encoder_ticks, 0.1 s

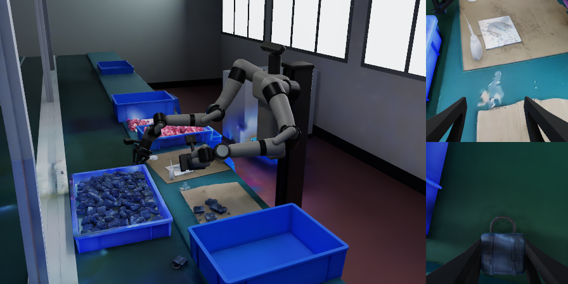R joints -24 -13 16 -68 -36 59 -35, 638 -182 19, 49 16 -85, 18 -98 -8, 40. L joints -14 52 -10 -99 20 1 -84, 465 182 136, -4 -84 -54, -100 5 0, 57. Camera 898 1707 817, -31 -89 -34, -94 33 0
1771,1899,2228,1272,1641,2715,1650,40,1891,2637,1940,920,2270,2059,1088,57

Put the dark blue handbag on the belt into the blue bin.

1781,1909,2170,1163,1628,2817,1595,22,1895,2639,1938,914,2270,2060,1092,58
